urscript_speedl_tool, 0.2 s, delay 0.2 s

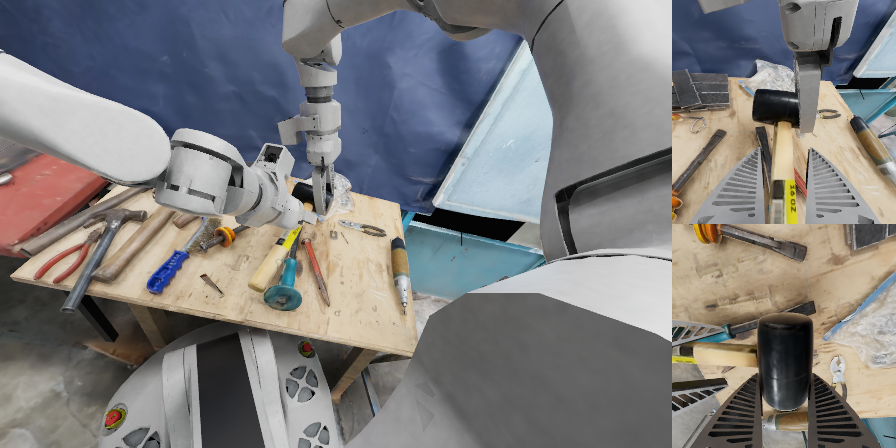R 75 435 532, 26 95 -20, 31 11 94, 63. L 15 432 459, 37 70 61, 93 -21 -31, 59. Base. Head -27 47. Camera 578, 16 68 72, 97 -23 0

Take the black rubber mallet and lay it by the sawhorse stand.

speedl(in_tool([0.000, 0.000, 0.000, 0.00, 0.00, 0.00]), a=5) # right
rq_move(207) # right
speedl(in_tool([0.001, 0.001, -0.056, 0.00, 0.00, 0.00]), a=5) # left
rq_move(127) # left
set_base([0.000, 0.000, 0.00])
set_head([0.00, 0.00])
